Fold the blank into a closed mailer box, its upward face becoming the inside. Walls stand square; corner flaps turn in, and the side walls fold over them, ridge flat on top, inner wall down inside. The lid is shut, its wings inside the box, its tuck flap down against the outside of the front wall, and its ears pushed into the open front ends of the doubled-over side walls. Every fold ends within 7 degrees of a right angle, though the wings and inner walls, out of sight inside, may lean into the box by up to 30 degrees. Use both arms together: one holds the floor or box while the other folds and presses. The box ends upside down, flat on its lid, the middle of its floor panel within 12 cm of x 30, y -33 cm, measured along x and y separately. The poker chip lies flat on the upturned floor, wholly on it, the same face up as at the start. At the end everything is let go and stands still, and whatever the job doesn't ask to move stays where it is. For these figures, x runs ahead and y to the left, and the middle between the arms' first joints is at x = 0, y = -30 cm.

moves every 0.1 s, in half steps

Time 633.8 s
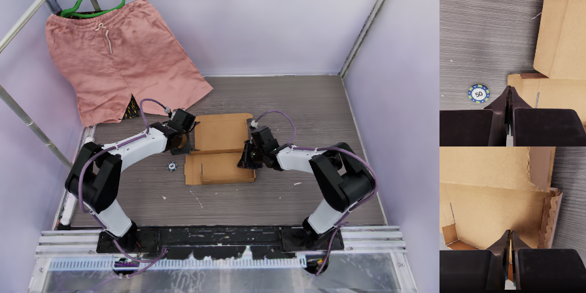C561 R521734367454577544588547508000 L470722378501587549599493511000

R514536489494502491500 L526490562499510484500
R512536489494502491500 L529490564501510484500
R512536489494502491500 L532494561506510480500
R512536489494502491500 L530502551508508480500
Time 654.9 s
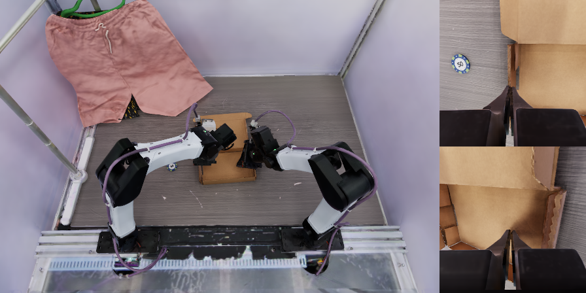C561 R520734368453576544587548509000 L486721365479585548598520507001

R519536484491502487500 L510494508
R519536484491502487500 L506494509
R519536484491502487500 L504494507
R519536484491502487500 L502496508
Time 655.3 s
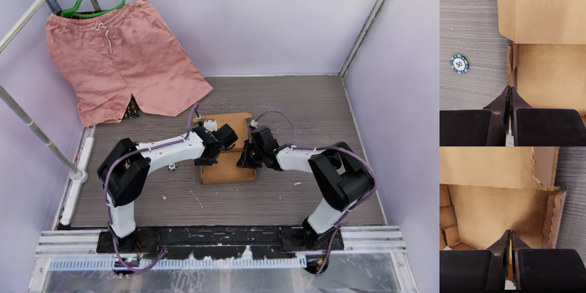C561 R520734368453576544587548509000 L487721365479585548598520507001

R519536484491502487500 L502496508
R519536484491502487500 L502496508
R519536484491502487500 L502496508
R519536484491502487500 L502496508
R519536484491502487500 L502496508
R519536482491502487500 L502496508
R519536482491502487500 L503496506
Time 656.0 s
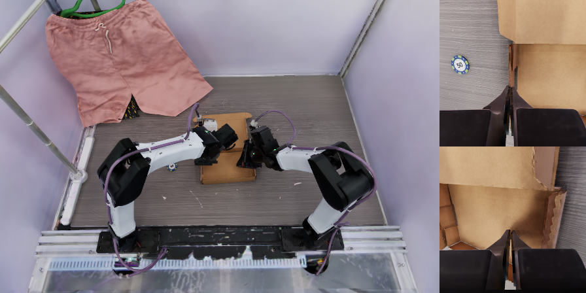C561 R520734368453576545587548509000 L487721365479585549598521507001

R519536482491502487500 L503498506
R521536484491502487500 L503498504
R521536484491502487500 L503498504
R521536482491502487500
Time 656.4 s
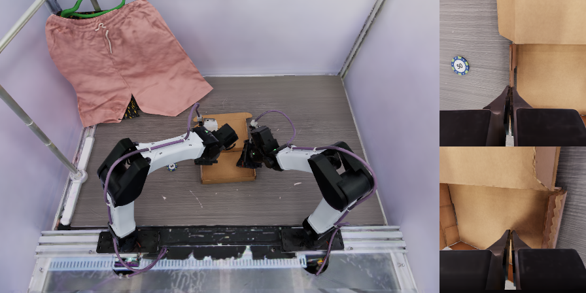C561 R520734368453576545587549509000 L487721366479584549598521506001

R519536482489502488500
R521536482489502488500
R521536482489502488500
R521536482489502488500 L506502501500498498540
R521536482489502488500 L512504500501498496540
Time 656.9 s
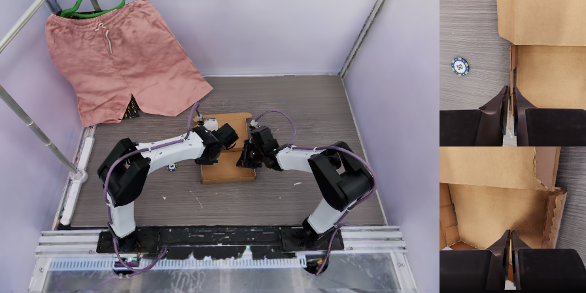C561 R520734368453576545587549509000 L488720367479584551598520507023

R520536480489502488500 L520506498501500496532
R520536480489502488500 L522518488
R521536482489502488500 L523522481494500499500
R520536480489502488500 L525524481492500500500
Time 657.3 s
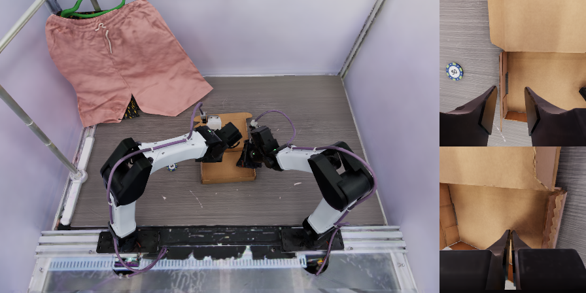C561 R520734368453576545587549509000 L491719369481582554598518507040

R518536480489502488500 L518528480492500500500
R520536480489502488500 L517530480490498502500
R521536482489502488500 L512534479490498502500
R521536482489502488500 L510534480490498502500
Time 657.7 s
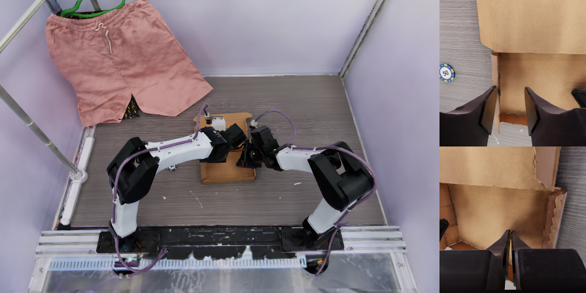C561 R520734368453576545587549509000 L495721369481582555598518507040

R520536480489502488500 L504530477490498502500
R520536480489502488500 L500530478490498500500
R520536480489502488500 L500532480490500500500
R520536480489502488500 L500532480490500500500
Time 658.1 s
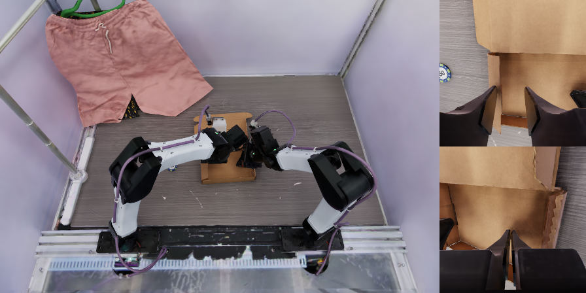C561 R520734368453576545587549509000 L495722369481581555598517508040

R520536480489502488500 L497538476490500502500
R520536480489502488500 L495542474488500502500
R520536480489502488500 L493538473488500502500
R521536482489502488500 L488536472487500505500
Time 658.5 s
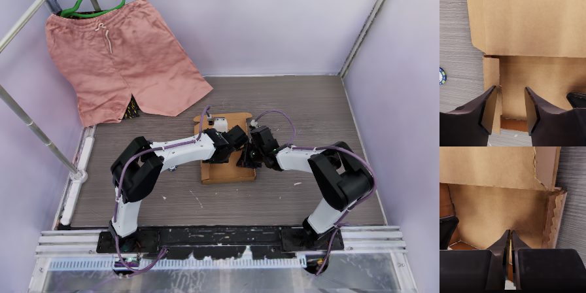C561 R520734368453576545587549509000 L497723370482581556598516508040

R520536480489502488500 L486534470487500505500
R520536480489502488500 L486534468487500505500
R520536480489502488500 L486534468487500505500
R520536480489502488500 L484534469487500505500
